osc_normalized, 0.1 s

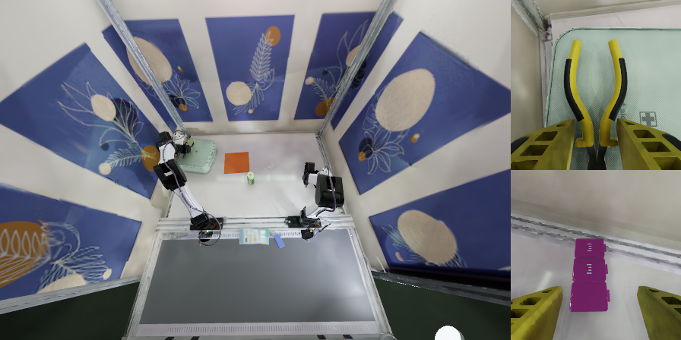R 267 -476 34, 18 -79 -58, -97 -26 5, 68. L 512 495 122, 62 -10 -78, -15 -99 1, 35. Camera -166 -16 942, 51 1 -86, -2 -100 -2

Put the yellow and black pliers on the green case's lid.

[0.007, -0.006, -0.018, -0.001, -0.005, 0.005, -0.46, -0.002, -0.001, -0.014, 0.001, 0.003, -0.006, 1.00]
